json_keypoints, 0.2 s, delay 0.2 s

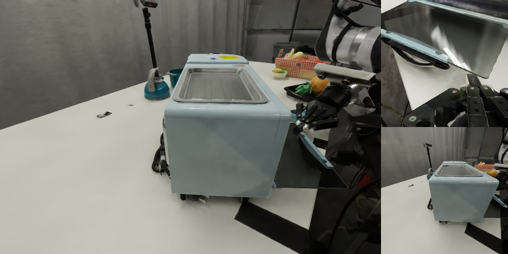R 341 -89 29, 53 70 -48, 80 -60 0, 0. Camera 403 455 317, 40 -76 -51, -89 -45 -3
{"arm": {"points": [278.1, -173.3, 86.2, 333.1, -82.5, 29.2, 349.4, -94.8, 29.2]}}

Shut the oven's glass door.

{"arm": {"points": [297.9, -160.2, 98.7, 352.6, -71.5, 38.3, 368.6, -83.7, 38.2]}}
